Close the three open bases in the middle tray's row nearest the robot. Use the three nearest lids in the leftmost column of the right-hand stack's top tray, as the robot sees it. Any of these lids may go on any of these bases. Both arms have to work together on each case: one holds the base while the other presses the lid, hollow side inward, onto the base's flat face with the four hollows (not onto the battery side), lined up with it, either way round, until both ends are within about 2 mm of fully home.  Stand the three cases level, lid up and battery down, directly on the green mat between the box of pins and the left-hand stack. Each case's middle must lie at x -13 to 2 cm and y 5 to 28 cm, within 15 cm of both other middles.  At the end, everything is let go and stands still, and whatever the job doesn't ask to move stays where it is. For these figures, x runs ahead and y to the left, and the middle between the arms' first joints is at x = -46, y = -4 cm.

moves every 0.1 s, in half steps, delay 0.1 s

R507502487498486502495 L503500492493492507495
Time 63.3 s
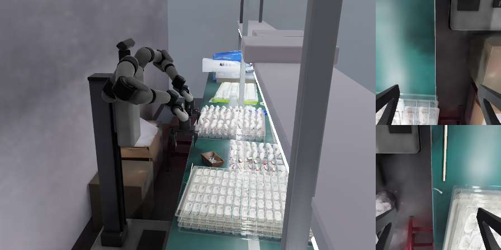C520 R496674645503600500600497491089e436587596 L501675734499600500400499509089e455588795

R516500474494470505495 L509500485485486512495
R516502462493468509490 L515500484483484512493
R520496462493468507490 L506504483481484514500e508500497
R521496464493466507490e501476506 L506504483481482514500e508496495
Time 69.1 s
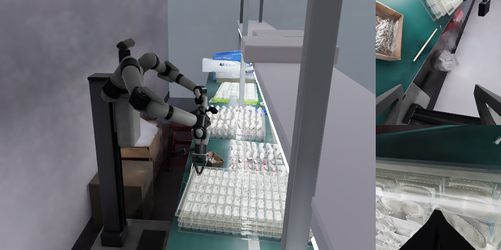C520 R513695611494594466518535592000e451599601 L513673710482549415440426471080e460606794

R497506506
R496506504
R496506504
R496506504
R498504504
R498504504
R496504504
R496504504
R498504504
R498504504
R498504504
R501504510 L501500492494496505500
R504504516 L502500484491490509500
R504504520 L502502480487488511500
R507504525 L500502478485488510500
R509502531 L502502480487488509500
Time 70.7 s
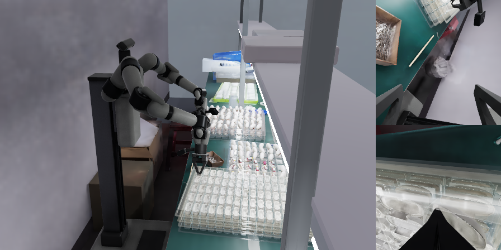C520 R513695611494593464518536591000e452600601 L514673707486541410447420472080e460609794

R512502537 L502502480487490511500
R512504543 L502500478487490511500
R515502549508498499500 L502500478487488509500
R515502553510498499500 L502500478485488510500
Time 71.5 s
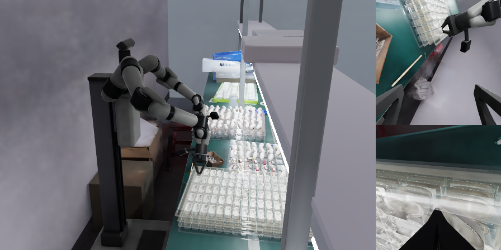C520 R512695611492592462520539590000e453600602 L516673700498522403463409480080e459616793

R512474535512498495500 L500502480487490511500
R508472515506512495500 L500502478485488512500
R502474496501524494500 L498504478485488512500
R501476492499530494500 L496504478487490511500
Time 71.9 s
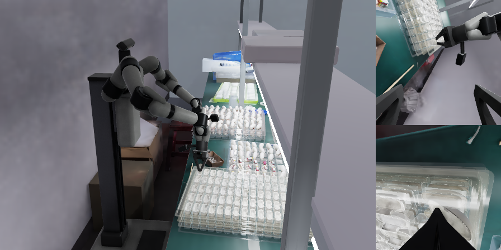C520 R514693618493595470525531592000e452599602 L517673697505514401470406485080e459619793

R499480488501534494500 L498502478487490511500
R499482488501536494532 L500500478485488512500
R497484488499536494532 L498502476485488512500
R495484490499534494523 L496504476487490511500
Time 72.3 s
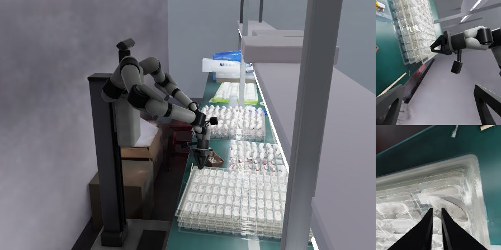C520 R514690618490596475552527581026e449596600 L518674693514505401479403492080e457624791

R497484494503534494506 L498502476487490511500
R498484496503534494500 L498500478485488510500
R497484494503536494500 L496498476485490510500
R495486494503536494500 L493498475485490512500
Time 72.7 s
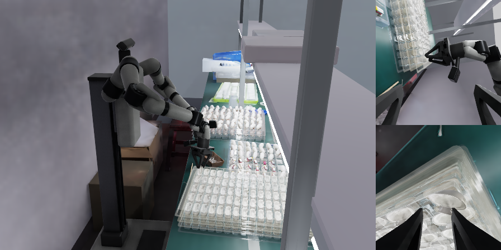C520 R514688619489598481572521566031e446595598 L519675690523498403486401499080e456628790

R497486494503536494500 L497496474485490512500
R496486496503534494500 L498498476485490512500
R496486496503534494500 L498498476485490512500
R496488496504536496500 L498498476485488512500
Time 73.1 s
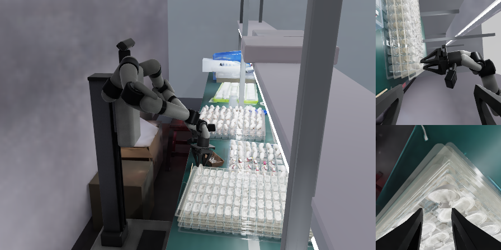C520 R514687619490599487588515546031e444593597 L520675686531491406493401507080e454633788

R498490498503536494500 L497498474485490510500
R498492502503534494500 L495498474485490510500
R496496504505534493500 L498496476485488512500
R498496504505536493500 L498498476485490512500
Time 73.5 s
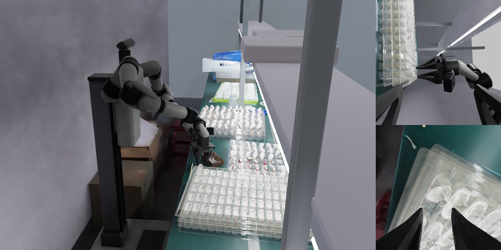C520 R515685620494600492597508522031e443592597 L520675683541485410498401516080e453638786

R496498502504536496500 L497496474483490510500
R496500504504532496500 L498496478485490510500
R498498504504526496500 L496498482487492509500
R498498504504522496500 L496496484489494507500e482528486
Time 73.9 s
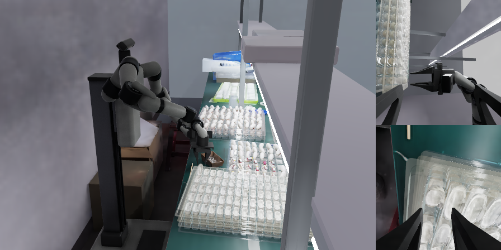C520 R515686622496600496600504499031e442593597 L521676679548481415504403524080e450643783

R500496502504522496500 L498494484488494505500e481530486
R500494502504520496500 L498496484490494505500
R502494502502520496500 L498496484490494505500
R500494500502516498500 L501492488492494505500
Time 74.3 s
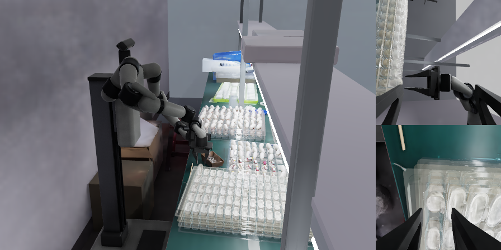C520 R515686622499600498599501484031e442594597 L521676677553477418506405530080e448647781

R500494500502508500500 L497492490494498503500
R502494500 L497494494e491510495
R502494498 L497494494e492508497
R502494498 L495494494
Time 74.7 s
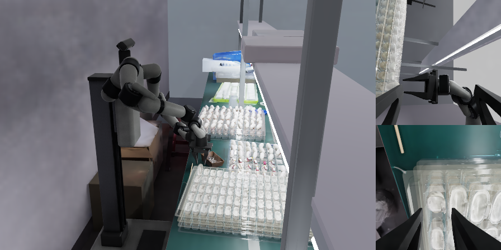C520 R515686623499600499598500481031e442594596 L521676677555477420507405532080e447648780

R502494498 L495492492
R502494498 L498494496
R500496498 L498496496
hold
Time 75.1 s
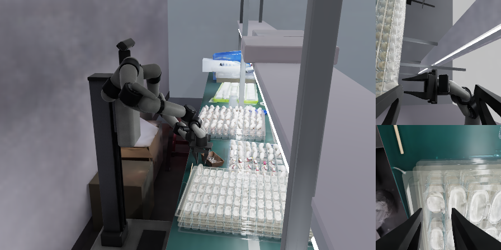C520 R515686623499600500598500481031e442594596 L521675676555476420507406533080e446649780

hold
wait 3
R498510502508490497500
R494518503516482496500
R494518497512488499500
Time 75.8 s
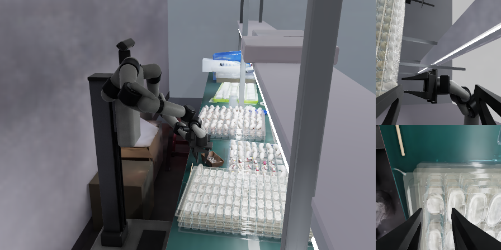C520 R515686624501600506599499489031e441594596 L521675676555476420507406533080e446649780

R491520493
R500514498
R502514500502498498500
R504512498
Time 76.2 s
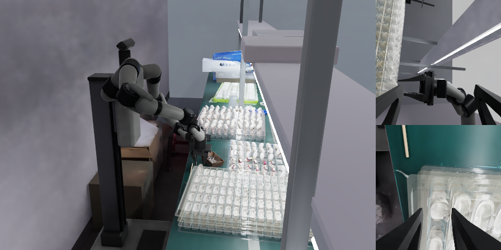C520 R514688624500600508599501490031e440594595 L521675676555476420507406533080e446649780

R502512500
R504514500
R504516502
R502512500
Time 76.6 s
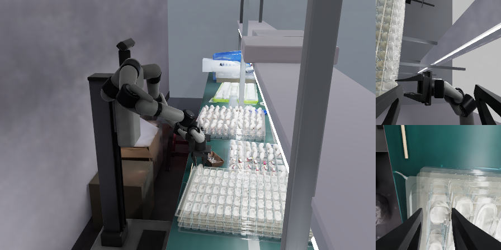C520 R514691624500600509599501490031e440595595 L521675676555476420507406533080e446649780

R504506500
R504502498
R504502498
R504504498
R504504500
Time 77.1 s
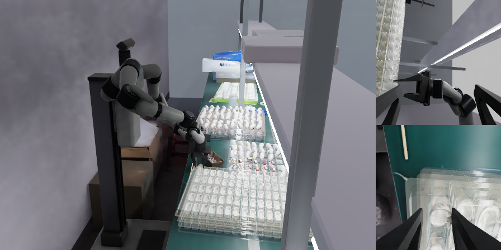C520 R514691624500600508599501490031e440596595 L521675676555476420507406533080e446649780

hold
hold
hold
R500500500500500500495
R500500500500500500495
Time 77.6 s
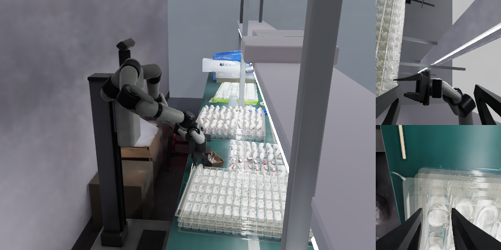C520 R514691624501600508599500490030e440596595 L521675676555476420507406533080e446649780

R500500500500500500494
R500500500500500500494
R500500500500500500494
R500500500500500500494
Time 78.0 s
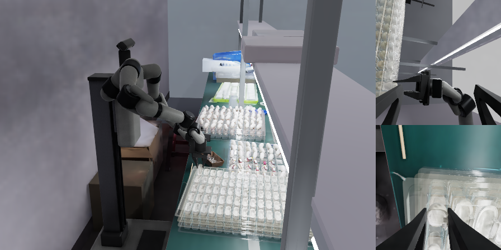C520 R514691624501600508600500490022e440596595 L521675676555476420507406533080e446649780

R500500500500500500495
R500500500500500500495
R500500500500500500507
hold
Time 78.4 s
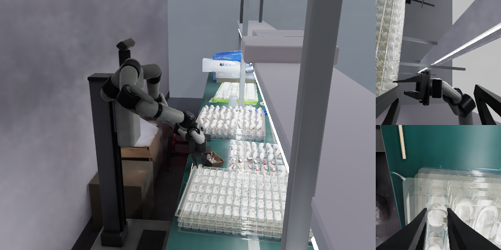C520 R514691624501600508600500490021e440596595 L521675676555476420507406533080e446649780

hold
hold
R500494500 L493506493496496502500
R500488500 L488510483494494505500
R500476502 L484514478493492507500
